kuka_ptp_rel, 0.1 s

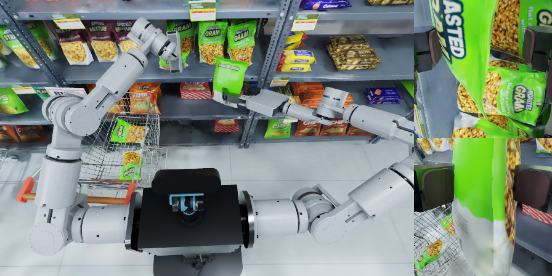R joints 48 41 115 103 -124 -23 72, 601 -164 116, 62 74 -26, 65 -67 -35, 25. L joints 143 -106 -125 -31 48 -54 48, 798 58 161, 76 0 -65, 65 1 76, 102. Camera -146 -30 928, 51 -3 -86, -4 -100 1

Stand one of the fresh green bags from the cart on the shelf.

R: GRIP(14.6)
L: PTP_REL {A1 0.36, A2 0.12, A3 0.05, A4 0.29, A5 0.00, A6 0.52, A7 0.35}
L: GRIP(101.2)
